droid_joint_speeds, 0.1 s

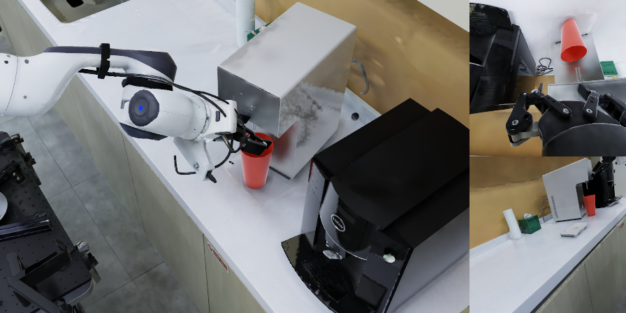R joints -99 31 67 -108 16 162 -57, 612 -452 270, 78 -4 -63, 6 100 1, 84. Camera 79 -1126 1193, 37 53 -76, 82 -57 0

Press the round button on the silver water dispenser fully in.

[-0.38, 0.00, 0.23, -0.20, 0.09, 0.00, -0.21, 0.00]
